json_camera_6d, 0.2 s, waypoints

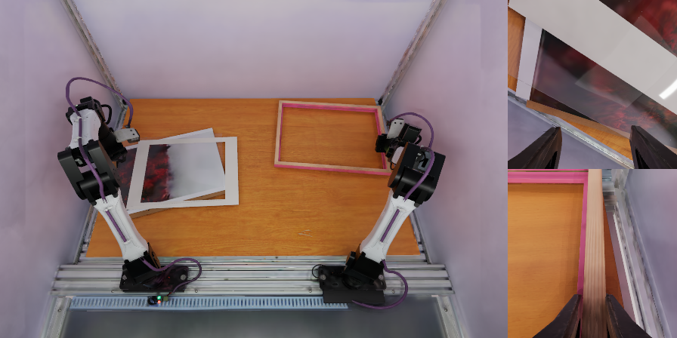R 521 -123 1161, 9 -38 92, 99 8 -7, 14. L -487 -53 1050, 0 44 90, 58 73 -36, 49. Camera 967, 1 -51 -86
{"right": {"position": [0.521, -0.123, 1.161], "rotation": [0.044, -0.921, -0.387, 0.995, 0.075, -0.068], "gripper": 0.014}, "left": {"position": [-0.487, -0.053, 1.050], "rotation": [0.812, -0.523, 0.258, 0.583, 0.728, -0.361], "gripper": 0.049}}

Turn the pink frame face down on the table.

{"right": {"position": [0.522, -0.114, 1.168], "rotation": [0.043, -0.922, -0.384, 0.997, 0.066, -0.049], "gripper": 0.000}, "left": {"position": [-0.503, -0.034, 1.065], "rotation": [0.807, -0.507, 0.303, 0.590, 0.693, -0.413], "gripper": 0.050}}
